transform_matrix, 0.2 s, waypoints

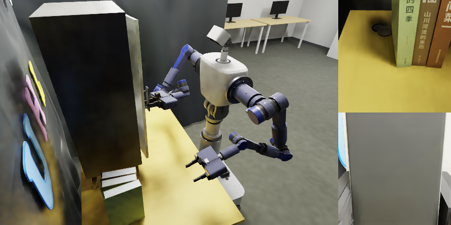R 499 99 496, 93 33 16, 34 -94 0, 31. L 379 428 272, 94 -1 -34, -1 -100 1, 82. Camera 707 1007 1071, -28 -78 -56, -94 34 0
right matrix: -0.154 0.337 0.929 0.499 -0.055 -0.942 0.332 0.099 0.987 0.000 0.164 0.496; gripper: 0.031
left matrix: 0.340 -0.010 0.940 0.379 0.007 -1.000 -0.013 0.428 0.940 0.011 -0.340 0.272; gripper: 0.082

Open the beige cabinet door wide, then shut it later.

right matrix: -0.153 0.377 0.913 0.485 -0.060 -0.926 0.372 0.094 0.986 0.002 0.164 0.496; gripper: 0.000
left matrix: 0.340 -0.009 0.940 0.379 0.006 -1.000 -0.012 0.428 0.940 0.010 -0.340 0.272
